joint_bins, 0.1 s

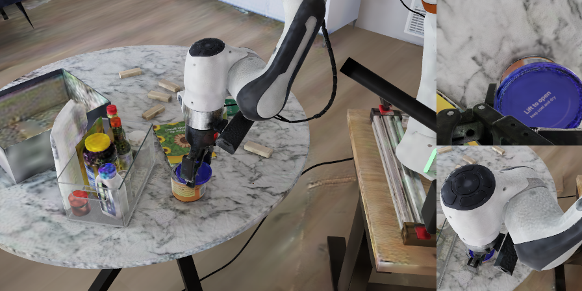R joints 3 24 13 -124 -15 153 44, 564 158 61, 8 -1 -100, 30 95 1, 88. Camera 425 992 814, 8 -78 -62, -99 -10 -1

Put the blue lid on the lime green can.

128 128 128 128 128 128 128 254
